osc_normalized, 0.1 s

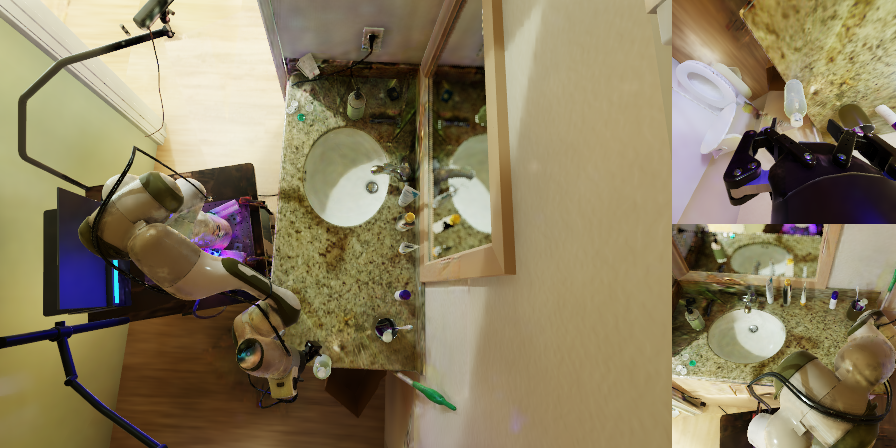R 337 -515 190, 30 -31 -90, 72 69 -1, 88. Camera 452 -299 1311, 3 19 -98, 99 -16 0

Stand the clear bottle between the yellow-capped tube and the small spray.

[0.004, -0.008, -0.013, 0.000, 0.000, 0.000, -0.99]
